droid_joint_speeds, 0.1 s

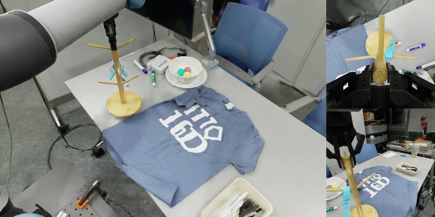R joints -159 -69 76 -97 -90 235, 550 356 376, 0 -1 -100, 55 83 0, 22. Camera 104 -292 874, 49 44 -75, 67 -74 0

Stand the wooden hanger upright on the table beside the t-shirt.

[0.35, 0.21, -0.29, 0.09, 0.00, 0.35, 1.00]
